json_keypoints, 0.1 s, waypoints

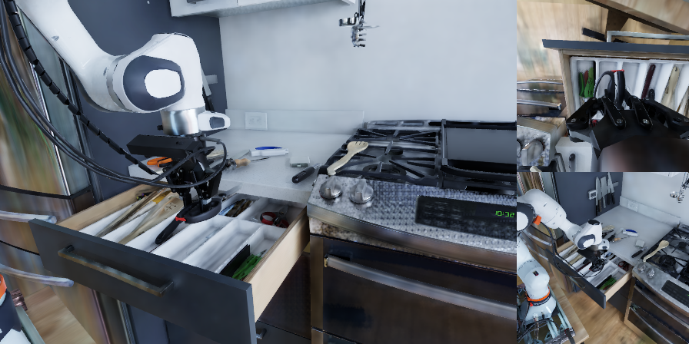R 394 33 25, -1 0 -100, -29 96 0, 39. Camera 39 -502 318, 68 65 -33, 68 -73 -6
{"arm": {"points": [394.2, 33.3, 145.3, 402.0, 4.6, 25.3, 385.1, 61.4, 25.3]}}

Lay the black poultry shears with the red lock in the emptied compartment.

{"arm": {"points": [390.9, 31.1, 83.5, 394.3, 21.7, -36.5, 388.7, 40.8, -36.5]}}
